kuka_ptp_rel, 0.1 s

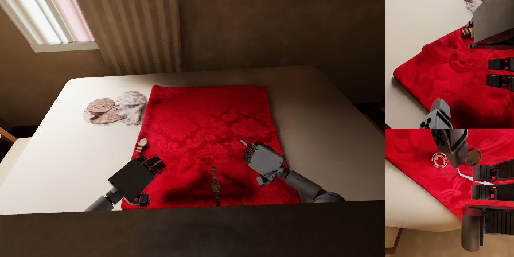R joints -121 79 -121 121 16 -14 101, 398 -304 47, 41 -49 -77, -90 -38 -23, 20, tips -60 -76 128, -62 -100 125, -38 -116 123, -6 -90 64. L joints -41 -108 -98 123 -88 -55 -55, 295 173 93, 3 7 -100, 97 -24 1, 85, tips -58 67 139, -77 161 130, -56 189 129, -11 105 32. Torso joints 60. Base. Camera 55 3 717, 62 -1 -78, -3 -100 -2

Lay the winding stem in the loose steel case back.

R: PTP_REL {A1 -0.14, A2 -0.06, A3 0.00, A4 0.15, A5 0.00, A6 0.02, A7 -0.01}
R: GRIP(22.2)
L: GRIP(86.4)
